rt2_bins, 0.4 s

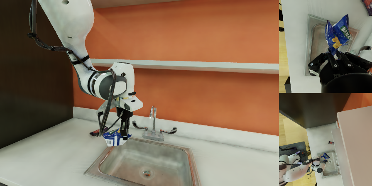R 523 -124 247, 17 0 -99, 95 26 16, 25. Camera 23 -325 549, 95 27 -16, 28 -96 5

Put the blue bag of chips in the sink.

0 130 98 108 128 128 128 184
